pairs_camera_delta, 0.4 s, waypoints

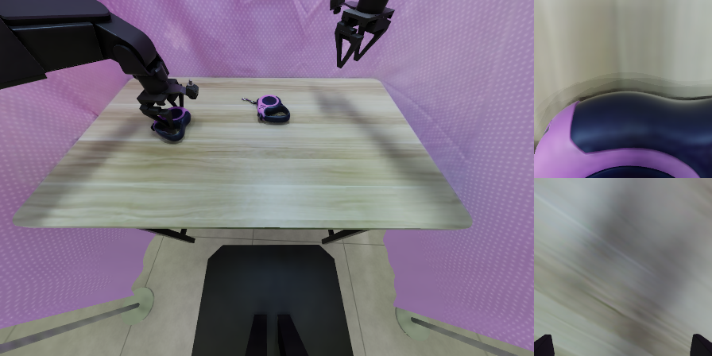R 224 -323 405, -1 50 87, 81 -50 30, 67. L -287 -188 466, -3 50 86, -6 86 -50, 76. Base. Camera 327, 0 -50 -87

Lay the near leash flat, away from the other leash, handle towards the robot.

R: position x=+0 y=+0 z=+0 grip=+1 | L: position x=-2 y=+0 z=-2 rotation rx=+0.4 ry=+0.3 rz=-0.6 grip=-40 | base forward=+0 left=+0 turn_left=+0.0
